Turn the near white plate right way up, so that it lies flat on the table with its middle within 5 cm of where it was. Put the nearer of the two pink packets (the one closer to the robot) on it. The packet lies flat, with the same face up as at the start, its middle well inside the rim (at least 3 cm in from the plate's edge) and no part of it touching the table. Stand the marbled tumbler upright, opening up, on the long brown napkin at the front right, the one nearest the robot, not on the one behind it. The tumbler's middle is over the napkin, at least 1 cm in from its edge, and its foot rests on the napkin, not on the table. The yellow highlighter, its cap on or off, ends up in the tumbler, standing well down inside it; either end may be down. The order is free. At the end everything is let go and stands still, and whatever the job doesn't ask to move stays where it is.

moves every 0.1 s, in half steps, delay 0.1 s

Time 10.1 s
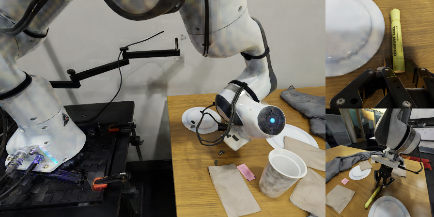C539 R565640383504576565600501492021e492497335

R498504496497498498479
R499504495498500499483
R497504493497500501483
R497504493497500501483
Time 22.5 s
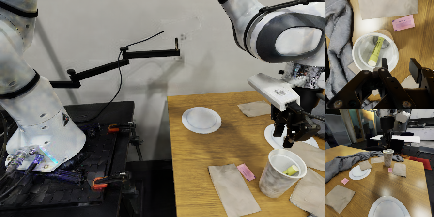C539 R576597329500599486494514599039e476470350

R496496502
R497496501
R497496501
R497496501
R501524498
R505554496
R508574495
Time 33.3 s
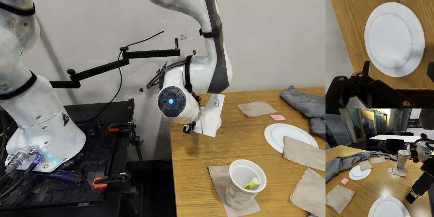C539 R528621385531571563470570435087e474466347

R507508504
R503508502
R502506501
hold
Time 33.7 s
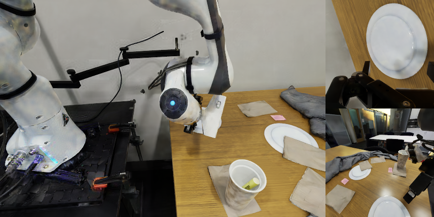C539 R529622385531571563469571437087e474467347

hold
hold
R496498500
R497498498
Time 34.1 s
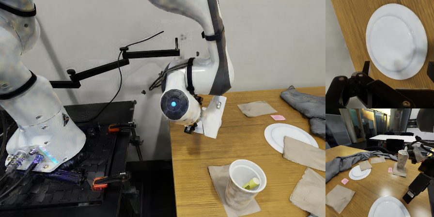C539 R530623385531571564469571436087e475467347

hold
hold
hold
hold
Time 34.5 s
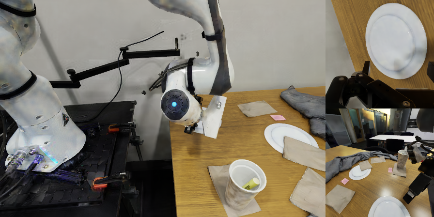C539 R529623385530571564469571436087e475467347

hold
R526504518500500500462
R556508539500500500462
R592518564500500500465
R618532579497500501474
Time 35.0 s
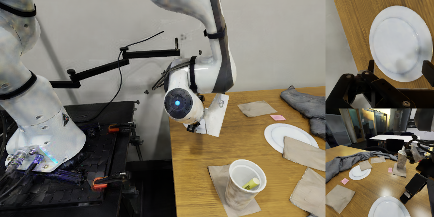C539 R535621389531569565470573438066e476469348

R630546587493500503484
R635556590492500502493
R631564585492502502500
R626568577492502502500
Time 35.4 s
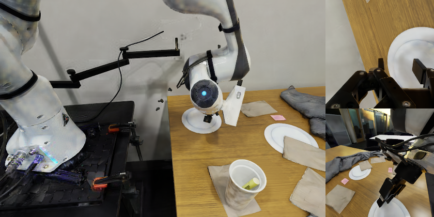C539 R553623402530569566470573438050e481478353

R591580551492502502500
R558586528493504500500
R531580510493504500500
R519566500494504499500
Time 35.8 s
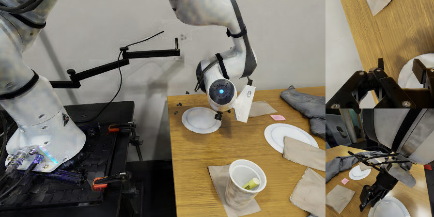C539 R563632409529569566469572438050e486488357

R497544498494502499500
R479524496495502497500
R455512496493502496500
R435506495495502497500
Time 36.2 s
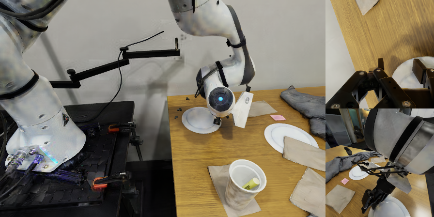C539 R561636409529570566469572438050e487492357

R415502493495502497500
R402500492495502497500
R392500488494502499500
R389500486
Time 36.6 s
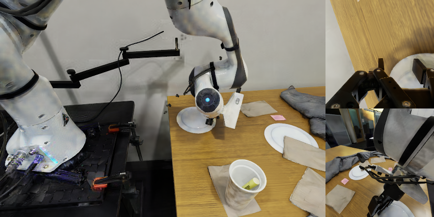C539 R551637409530570565468572438050e486488357

R389500486
R389498486
R392498488
R395498487
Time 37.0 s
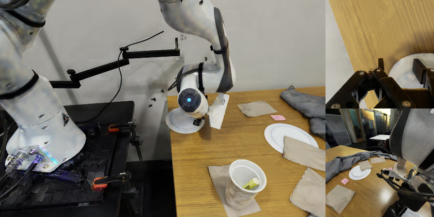C539 R537637409530570564468571437049e484484357

R422498490
R448498489
R470468491
R481438493
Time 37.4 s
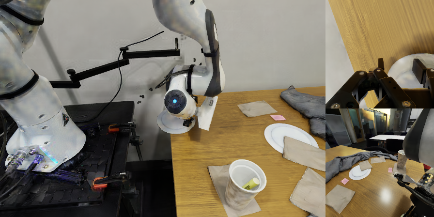C539 R529637408529571565468571437050e482480357

R457432471501494494500
R428434449506488494500
R393454423510480495500
R372472403513476494500
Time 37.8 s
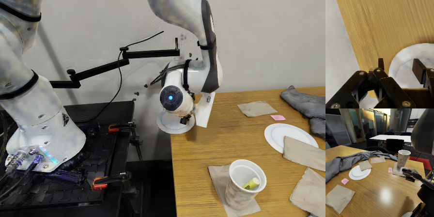C539 R522630404526569568471573437050e479475353

R361484394516474493500
R358490395517474492500
R379500403521472489500
R400512406524470487500
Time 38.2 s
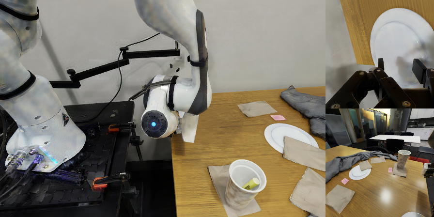C539 R502629388517562577481578441050e480473342

R439528423524472487500
R467544435522476487500
R486542461513484489500
R499534483508488491500
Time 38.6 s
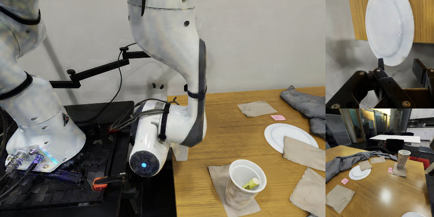C539 R493632377510552585490586449050e483478333

R504524498502492492500
R506514501501494494500
R506508501499496495500
R504506500499496495500
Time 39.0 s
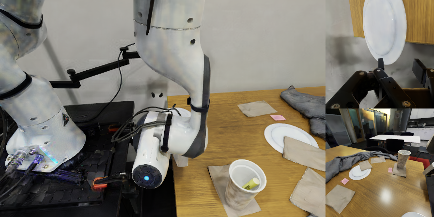C539 R494634377509550586492587451050e485482331

R503506499
R501506498
R500506496
R499504497
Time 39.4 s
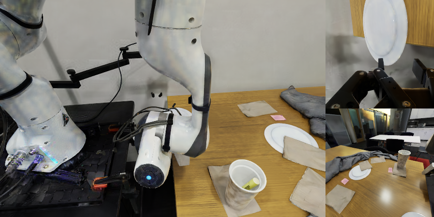C539 R494634377508550586495587450050e485482332

hold
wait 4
R504512521
R506526544
R506538562
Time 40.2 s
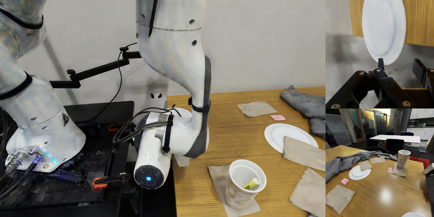C539 R494635378509550586495587450050e486484333

R505548576
R502542555
R502532532
R502522508
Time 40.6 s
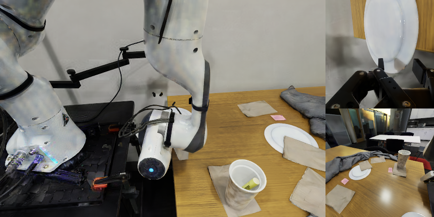C539 R494639388508548587495588452050e488488336

R507514497495502501500
R506510494493502500460
R505508496493502500460
R504506498496502500460
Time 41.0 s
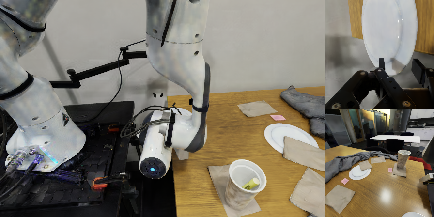C539 R494641387508549587495587451038e489489337

R502502501497502501462
R502500501500502500471
R501498498500502500480
R501498498500500500489
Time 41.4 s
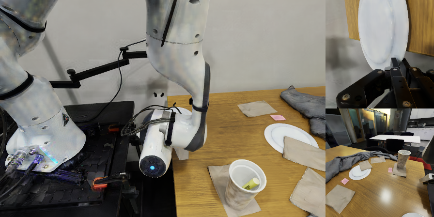C539 R495641388509550586495587450007e489489337

R498498499500500500493
R498500499500500500493
R498500499500500500493
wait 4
R497466501
R497432501
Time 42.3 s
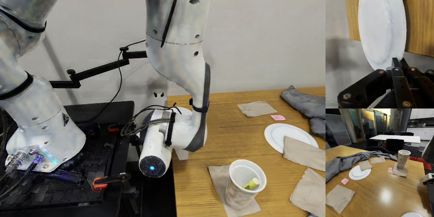C539 R495641388509550586495587450007e488487336

R500396512
R501370522
R505360534
R508358545498500503495
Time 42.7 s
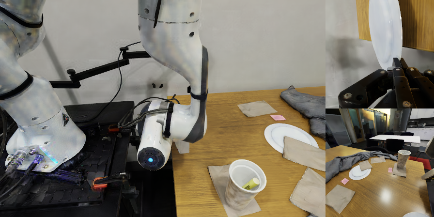C539 R496629390510549587496587451003e483478337

R535362542
R561366538
R576378530
R577390524
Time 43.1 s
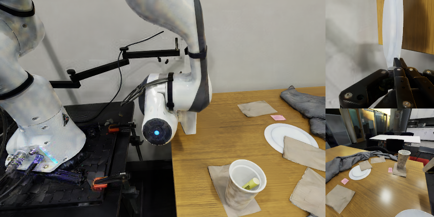C539 R505611395511550586496587451002e472464339

R547426515500496504498
R522456511500496504498
R500482507500494507498
R491494506500494507498
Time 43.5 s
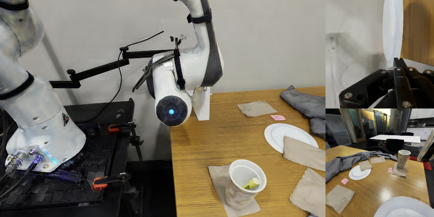C539 R512602396513550586496587450002e466457340

R489496507500494507498
R491496506500494507498
R494496506500496504498
R499494506
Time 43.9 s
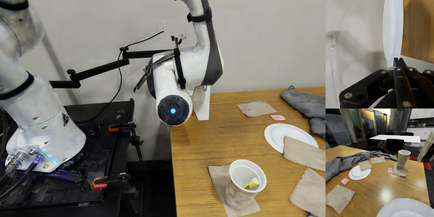C539 R510603397510550586495586450002e466457341

R502494504
R503494502
R504496498
R502498497
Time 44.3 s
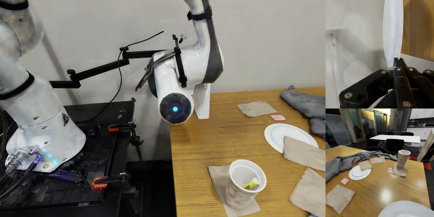C539 R511602398509550586495587450002e465457341

hold
hold
hold
hold
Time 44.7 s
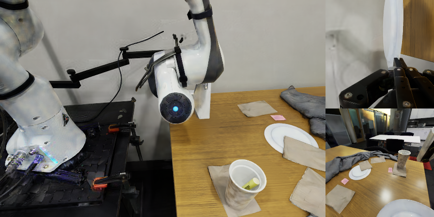C539 R511602397509550586495586450002e465457341

hold
R513498498493486473498
R525496497487472445498
R545492495478452409498
R560490494471440386498
R569490495467430374498
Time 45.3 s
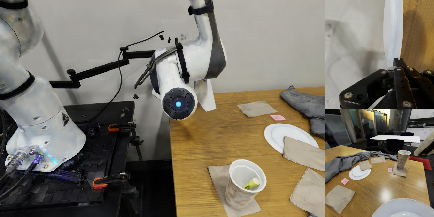C539 R515601396511554583535576446002e464456342

R573492495464426370498
R575496497462424371498
R576502495461422373498
R576508495460420374498
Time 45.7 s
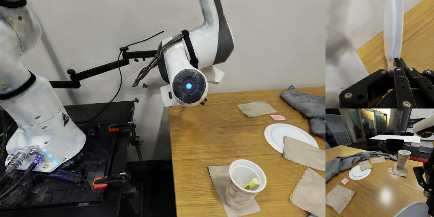C539 R525599396515561578590524464002e462455345

R574512494457418375498
R574518494455416379498
R574526494451414381498
R577534493447410383498
